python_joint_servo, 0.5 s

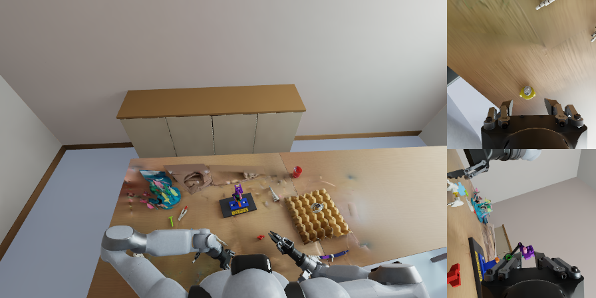R joints -14 11 -88 107 -33 9 66, 331 -184 166, 68 72 16, 11 -31 95, 22. L joints -18 -39 86 -123 146 -24 -33, 207 3 54, -21 -52 -83, 93 -36 0, 55. Camera -54 53 1290, 66 -1 -75, -4 -100 -2
right.servo_j([-0.251, 0.198, -1.540, 1.860, -0.577, 0.155, 1.152])
right.gripper.move(0.022)
left.servo_j([-0.307, -0.674, 1.499, -2.155, 2.540, -0.426, -0.569])
left.gripper.move(0.055)

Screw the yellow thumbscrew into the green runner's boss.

right.gripper.move(0.021)
left.servo_j([-0.293, -0.683, 1.504, -2.150, 2.545, -0.429, -0.555])
left.gripper.move(0.056)
